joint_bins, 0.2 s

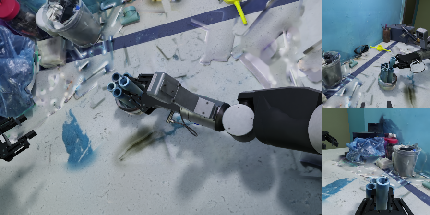R joints 51 48 -111 -93 51 -41 -7, 389 5 100, 50 86 -5, 87 -50 0, 23. L joints -21 99 73 -114 -62 -32 -24, 322 240 161, 53 -76 -36, -82 -57 0, 43. Camera 126 -244 685, 31 28 -91, -10 -94 -33

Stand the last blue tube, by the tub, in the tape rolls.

126 125 128 132 128 126 128 0 128 128 128 128 128 128 128 158
